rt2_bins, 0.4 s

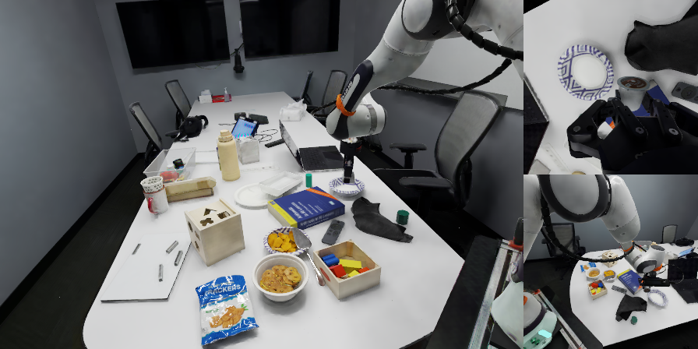R 566 -350 125, 9 -8 -99, -48 87 -11, 42. Camera 91 546 618, 66 -62 -42, -71 -70 -9

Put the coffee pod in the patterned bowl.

0 147 96 131 125 126 154 250
